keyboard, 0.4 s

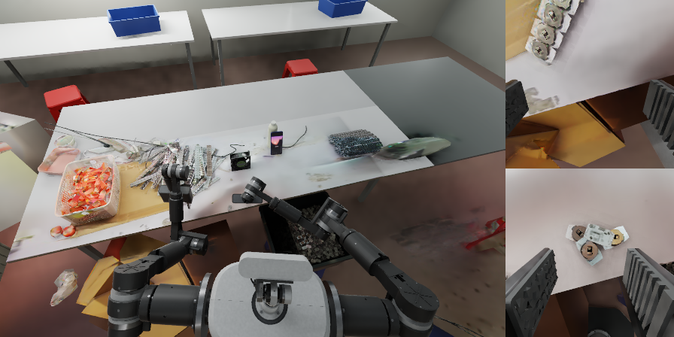R -8 1103 679, 0 86 51, 100 0 0, 44. L -347 1077 623, 1 100 -2, 100 -1 -6, 80. Camera 1163, 1 78 63, 100 -2 0

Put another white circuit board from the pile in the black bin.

R> d1 f20 w14 x7
